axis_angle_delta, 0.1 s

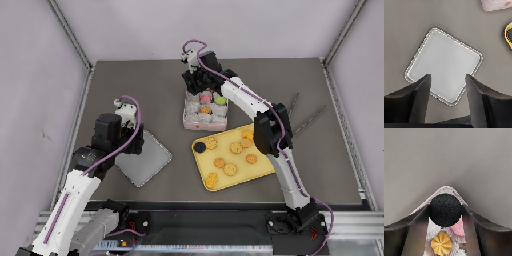R 531 50 106, 56 54 -63, 69 -72 0, 45. L 238 241 197, 73 -19 -66, -25 -97 0, 50. Camera -159 13 965, 49 4 -87, 1 -100 -4

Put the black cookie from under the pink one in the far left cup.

right position: -0.1 -0.1 -0.6; rotation: -0.43 0.82 -0.37 0.8; gripper: 0.0
left position: 0.0 0.0 0.0; rotation: 0.27 0.94 0.21 0.1; gripper: 5.0
